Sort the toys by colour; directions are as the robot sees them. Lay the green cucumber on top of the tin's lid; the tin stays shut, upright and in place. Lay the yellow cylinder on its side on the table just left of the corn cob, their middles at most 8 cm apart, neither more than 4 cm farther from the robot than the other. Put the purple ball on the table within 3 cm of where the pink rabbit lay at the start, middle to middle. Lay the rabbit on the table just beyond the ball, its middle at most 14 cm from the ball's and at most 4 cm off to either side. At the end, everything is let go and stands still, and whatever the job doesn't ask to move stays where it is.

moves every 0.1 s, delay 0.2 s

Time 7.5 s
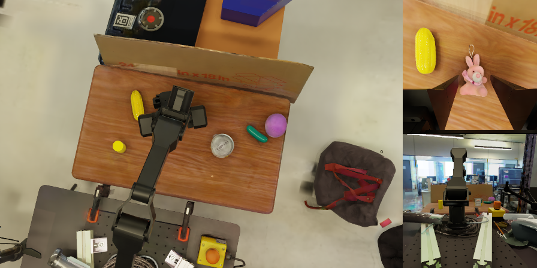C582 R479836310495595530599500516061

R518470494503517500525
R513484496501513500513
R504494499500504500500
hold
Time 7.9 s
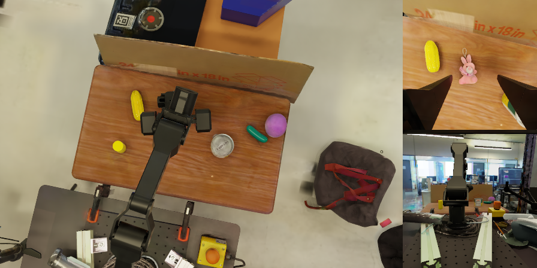C582 R484825308500595532600499500086

hold
hold
hold
hold
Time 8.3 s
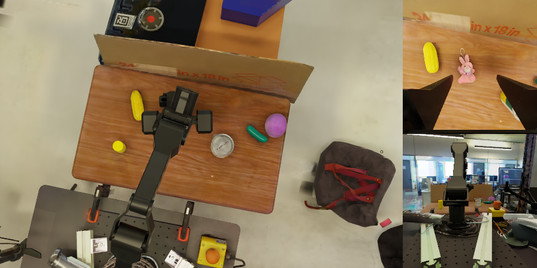C582 R484825308500595532600500501086

hold
R516502501501505500500
R558508500503519500500
R605516492504535500500
R631521479506544499500
R623520468506541499500
R583515472504528499500
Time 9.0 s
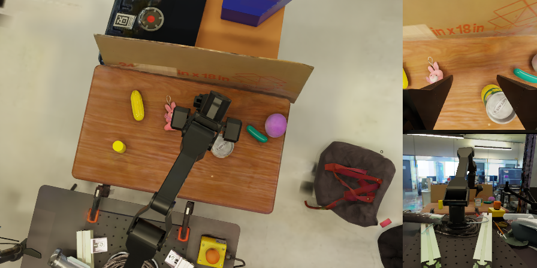C582 R518831304514593534592500462086

R534506487502512500500
R505501499
R498500502
hold
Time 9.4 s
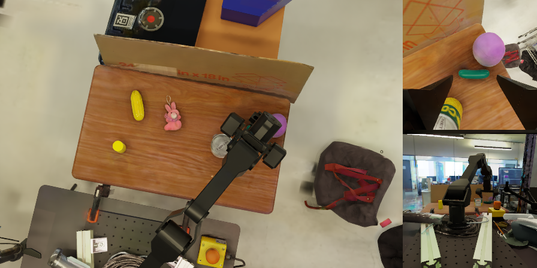C582 R539835298524592533580501440086

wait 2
R502505500
R502509502
R503512503
R502512503
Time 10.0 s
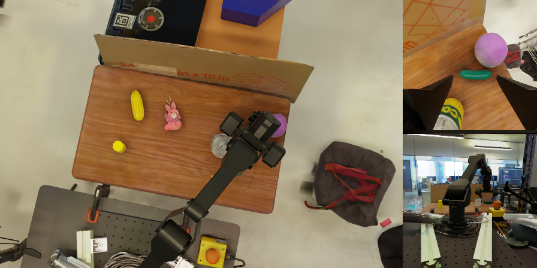C582 R539837298524592532580501440086

R502511503
R502510503
R501505502500500500475
R501501501500500500475
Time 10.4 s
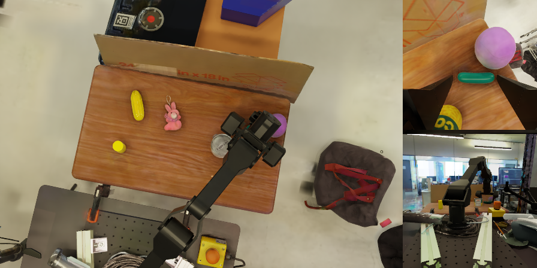C582 R540841298524592532580501440086

R500499501500500500489
R500500501500500500494
R500500500500500500494
R500500500500500499494
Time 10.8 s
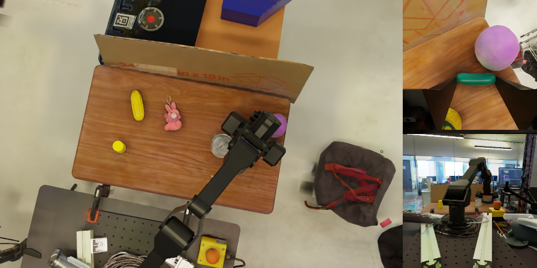C582 R540842299524592532580501440067

R500492500500500500504
R500486500
R489473496500495500500
R478466492500490499500
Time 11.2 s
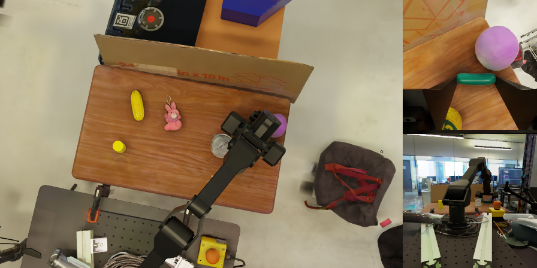C582 R540839299523592532580501440067

R473462490500488499500
R473462490500488499500
R484478494500493500500
R495493499
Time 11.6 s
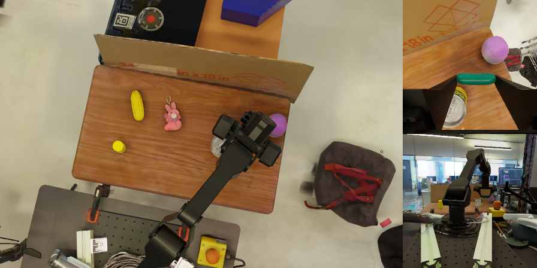C582 R530823295519591536588500453067

hold
hold
hold
hold
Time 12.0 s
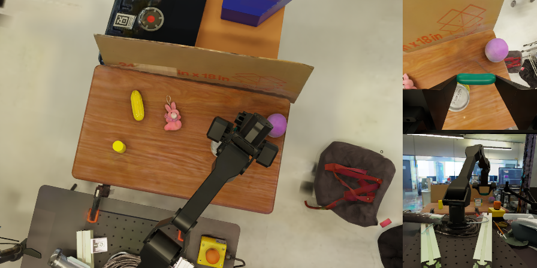C582 R530823295518592536589500454067

R495500499500498500500
R484501496500494500500
R472503491500491500500
R465505488500489499500
R467506486500489499500
R476505490500492500500
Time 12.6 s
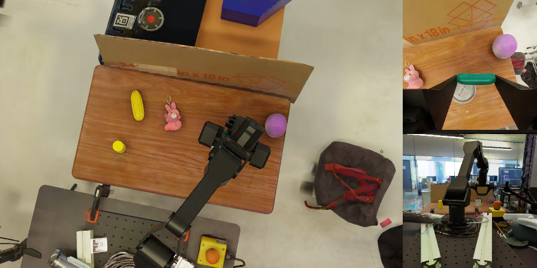C582 R519824291514591538594500466067

R490501495500496500500
R498500498
hold
hold
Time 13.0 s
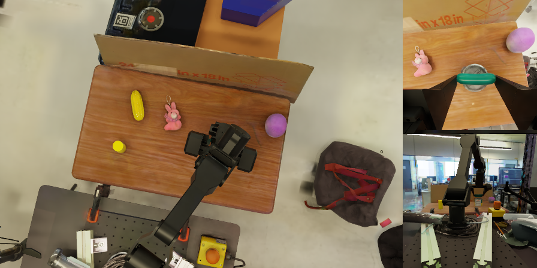C582 R514824290512591539596500471067

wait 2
R501505501
R501510501
R500509500
R500505500
R500504500
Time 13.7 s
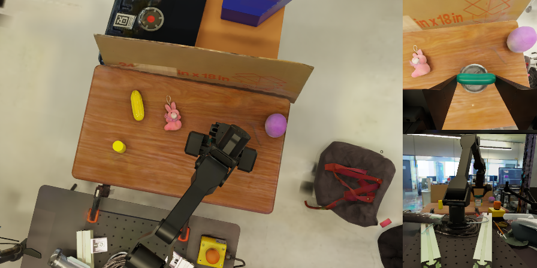C582 R514827290512591539596500471067

R500502500500500500519
R500501500500500500519
R500499499500500500511
R500498499
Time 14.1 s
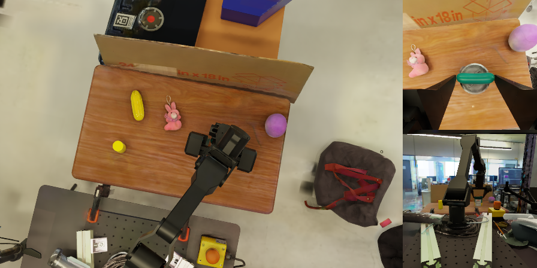C582 R514828290512591539596500471087

R499492497
R498486496
R499486496
R500490497
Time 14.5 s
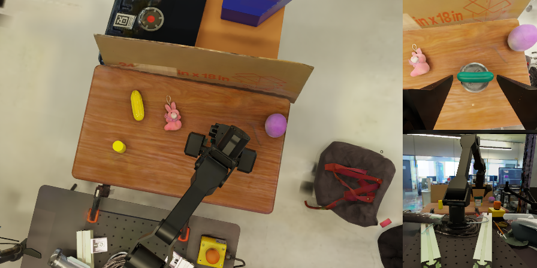C582 R514825289512591539596500471086

R505489500504507498500
R510485503508514496500
R507490502506511497500
R503497500502504499500
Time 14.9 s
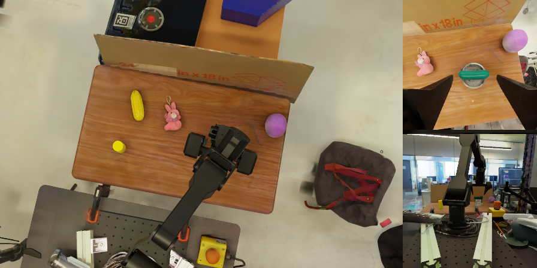C582 R516820289518589542593499463086

hold
hold
hold
R508501504501502500500
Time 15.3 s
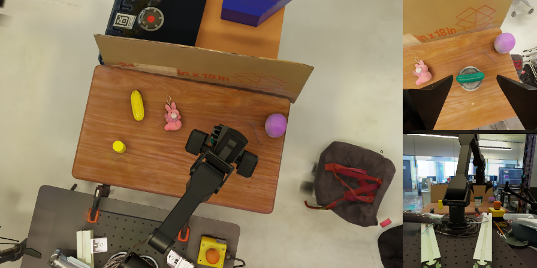C582 R517819289520588543591499459086

R527502513504508498500
R550504522507514496500
R566507526510519495500
R569508523511519494500
R560508516510517495500
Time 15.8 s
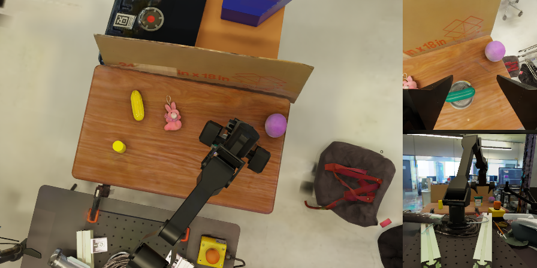C582 R534822296531583546583499445086

R539506509506511497500
R517503503503505499500
R503501502
hold
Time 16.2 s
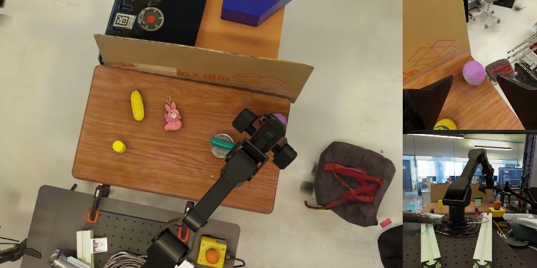C582 R551825300544577547573501431086

hold
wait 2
R501504502
R503509503
R504511503
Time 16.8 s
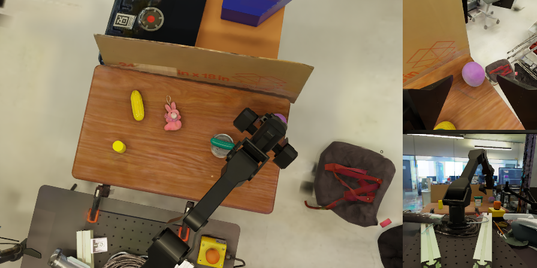C582 R551825301544577547573501431086

R504511504
R504511504
R504511505
R504512504
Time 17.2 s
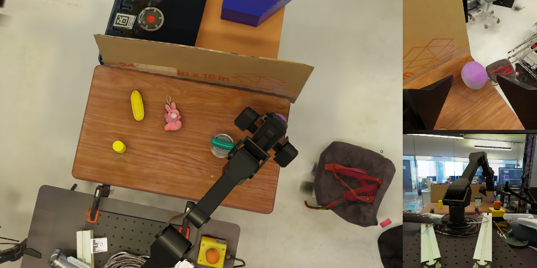C582 R552830302544577547573501431086

R504511504
R504511504
R504511504
R503507503
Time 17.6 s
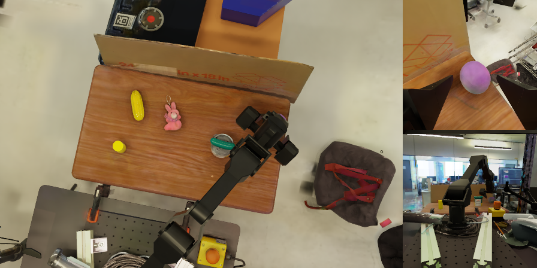C582 R554835304544577547573501431086

R503507503500500500486
R503507503500500500486
R502506502
R501502500500500500474
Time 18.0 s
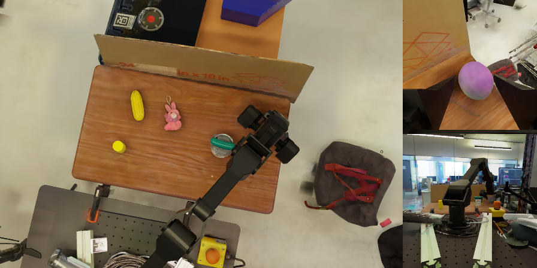C582 R555838305544577547573501431070

R501500500500500500470
R500500500500500500486
R500499501500500500492
R500500500500500500492
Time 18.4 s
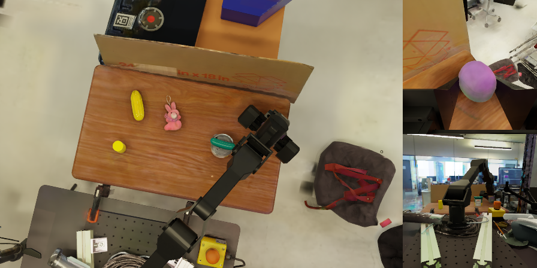C582 R555839305544577547573501431052

R500500500500500500492
R500494499
R500486499
R499478500
R500473500
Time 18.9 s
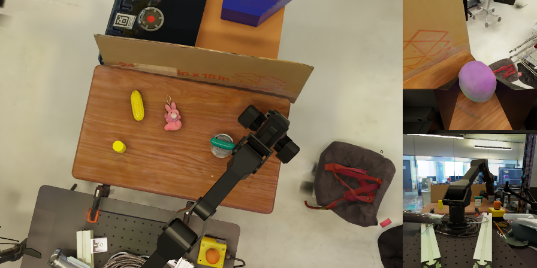C582 R555836305543577547573501431052

R500483500
R500494500
hold
hold
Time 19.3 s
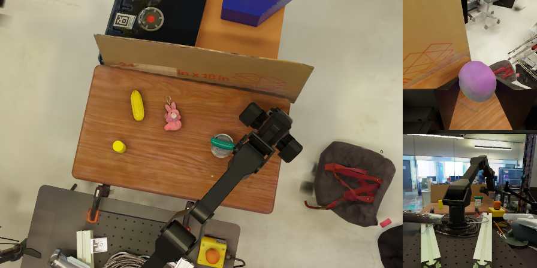C582 R555830305544577547573501431052

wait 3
R497499501
R490497503500498500490
R479495506500496500490
R468490509500494499490
R458489509500492500490
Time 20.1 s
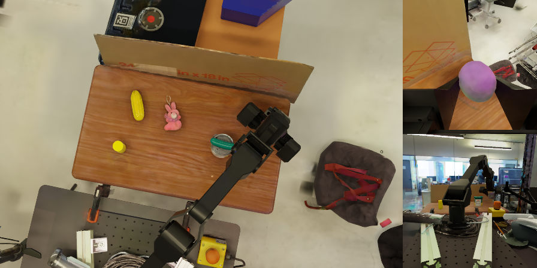C582 R549828306542577548575501434051

R450487508500491500490
R444487504500490500490
R438489500500489500490
R435489495500489500490
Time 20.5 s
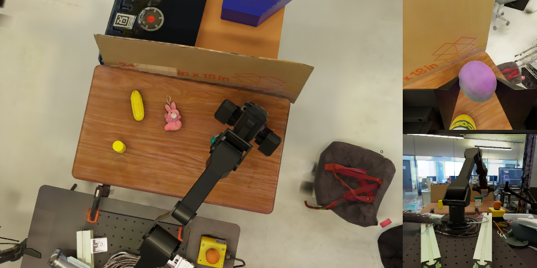C582 R532823309536577552582501442051

R433491490500489500490
R433493485500488500490
R435496481500488499490
R440499477500489499490
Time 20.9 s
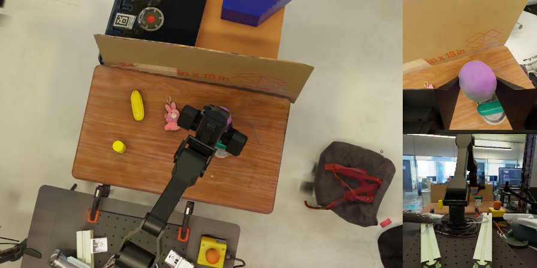C582 R505819305527577558590501456051

R445502474500490500490
R452503474500491500490
R459504475500492500490
R468504479501493500490
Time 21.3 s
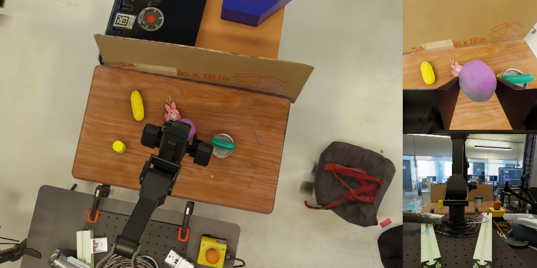C582 R481819294519577561596500471051

R477504484500495500490
R487502490
R494500496
hold
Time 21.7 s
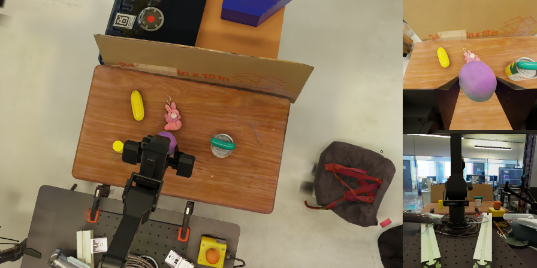C582 R473820289514577563597500477051

hold
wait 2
R500505501
R501510501
R501514500
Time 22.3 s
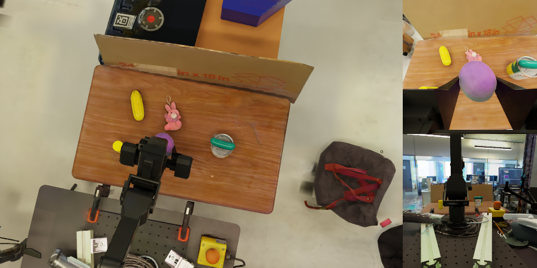C582 R473820289515576563597500477051

R500514500
R500513500
R500514500
R500514500
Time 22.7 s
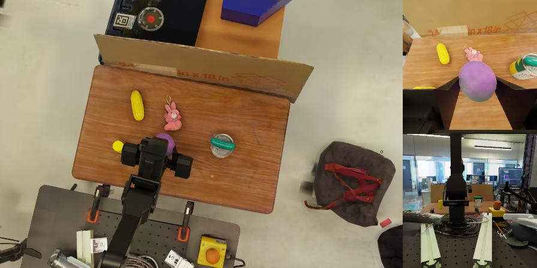C582 R473826289515576563597500477051

R500514500
R500514500
R500514500
R500513500
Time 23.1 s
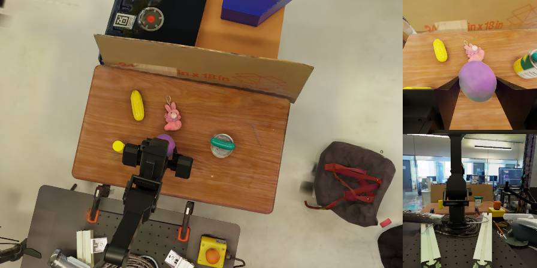C582 R473830289515576563597500477051

R500514500
R500514500
R500514500
R500510500
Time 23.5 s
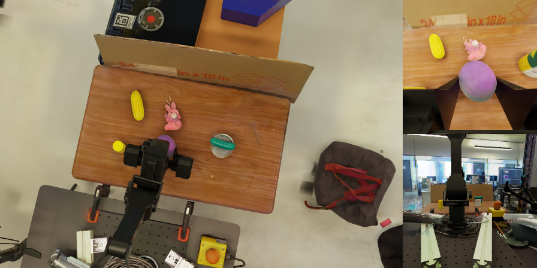C582 R473836289515576563597500477051

R500506500
R500503499500500500533
R500501499500500500533
R500500499500500500523
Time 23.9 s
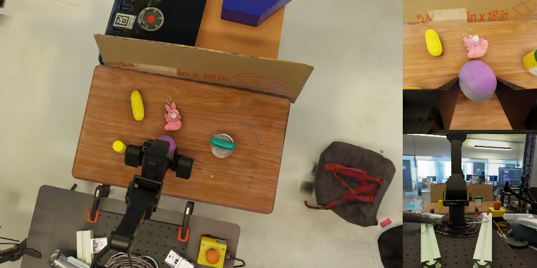C582 R473838289515576563597500477061

R500499499
R499492496
R498486492
R497474486
